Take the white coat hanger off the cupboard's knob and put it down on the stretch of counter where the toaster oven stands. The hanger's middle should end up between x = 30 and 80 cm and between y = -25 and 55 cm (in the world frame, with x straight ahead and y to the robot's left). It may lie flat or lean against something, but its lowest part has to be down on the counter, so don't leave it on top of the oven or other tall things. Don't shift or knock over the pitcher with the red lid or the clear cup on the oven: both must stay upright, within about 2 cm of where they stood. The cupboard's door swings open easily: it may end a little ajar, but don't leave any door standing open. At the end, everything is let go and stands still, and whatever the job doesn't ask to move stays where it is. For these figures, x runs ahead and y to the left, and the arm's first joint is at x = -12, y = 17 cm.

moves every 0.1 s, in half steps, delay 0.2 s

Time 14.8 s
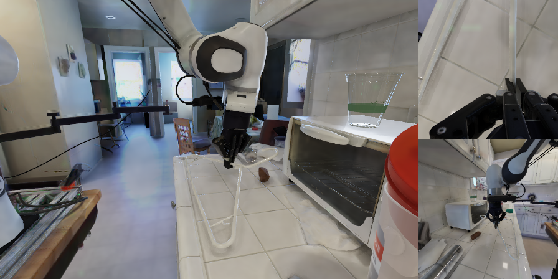C515 R513557387487598513577502564007e439420332

R512550500492504502493
R510544499493504500493
R508540498491504499493
R508540498491504499493
R508542498492504498493
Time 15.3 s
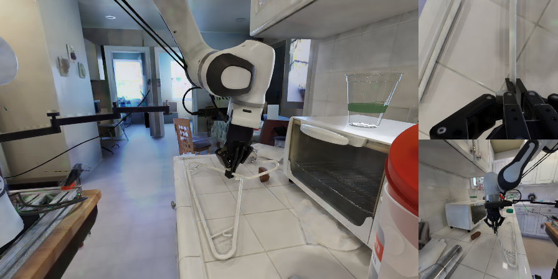C515 R514564388483598513577505563007e445426331

R508544498494504499492
R508540498494504499492
R509534496495504497492
R508532498493504496492
R506530497493504496492
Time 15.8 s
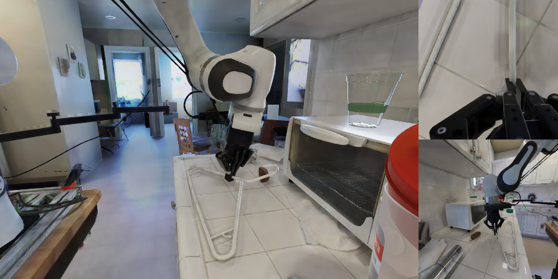C515 R514566388482598512577506563007e447427332

R506528497493504496493
R506528497493504496492
R507526500495504497492
R506520501
R503512502
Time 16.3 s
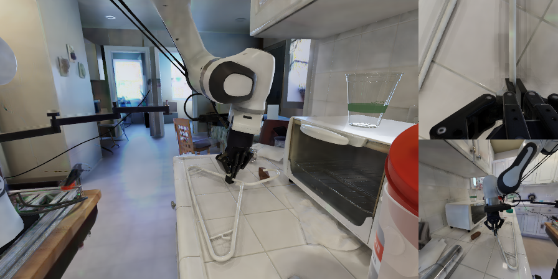C515 R514568388482598510578507563008e448428332

R503504502
hold
R502496501
R502496501
R502496501
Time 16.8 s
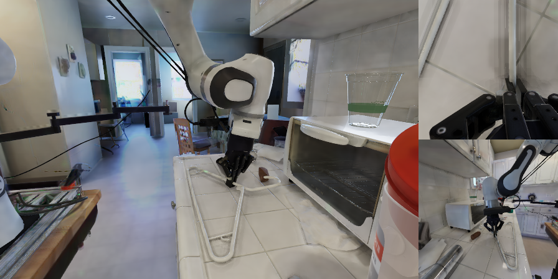C515 R515570388483598509578508562008e449430333

R500496500
R500496500
R500496500
R497496501
R497496501
R497496501500500500522
R497496501500500500522
R497496501500500500521
R497496501500500500512
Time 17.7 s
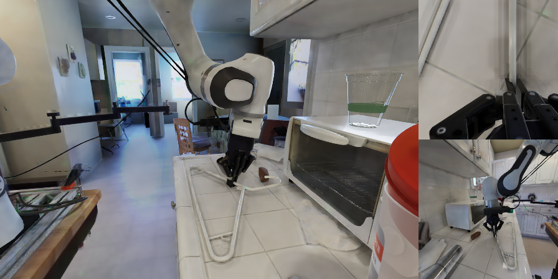C515 R515570388484598509579507561013e449430333

R497496501
R497496501
R497496501
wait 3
R497500498
R497500498
R495478497
